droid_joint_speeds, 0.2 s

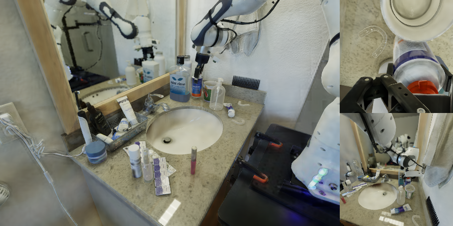R joints -30 36 3 -96 8 138 -54, 638 -304 116, 14 7 -99, -33 94 2, 65. Camera 108 587 489, 55 -66 -50, -77 -64 -1

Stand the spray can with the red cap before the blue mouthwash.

[0.00, 0.04, 0.00, 0.00, 0.00, 0.04, -0.01, 0.71]
